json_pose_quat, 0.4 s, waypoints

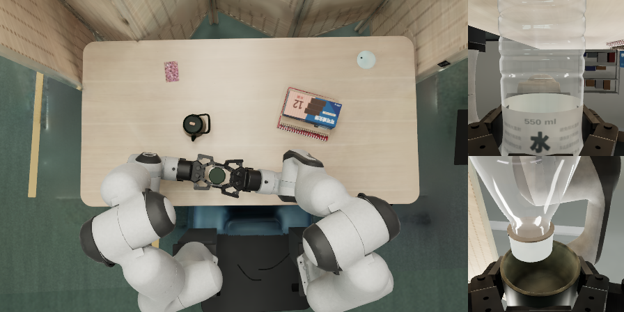R 333 150 222, 13 93 33, -99 13 1, 52. L 339 146 97, -12 -98 -14, 99 -13 1, 53. Camera 334 83 1365, 6 0 -100, -1 -100 -1
{"right": {"position": [0.333, 0.150, 0.222], "rotation": [0.613, -0.377, 0.437, 0.539], "gripper": 0.052}, "left": {"position": [0.339, 0.146, 0.097], "rotation": [0.436, 0.568, 0.496, -0.491], "gripper": 0.053}}

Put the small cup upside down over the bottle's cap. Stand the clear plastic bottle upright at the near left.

{"right": {"position": [0.336, 0.155, 0.196], "rotation": [0.617, -0.379, 0.425, 0.543], "gripper": 0.012}, "left": {"position": [0.338, 0.147, 0.094], "rotation": [0.433, 0.568, 0.499, -0.490], "gripper": 0.014}}
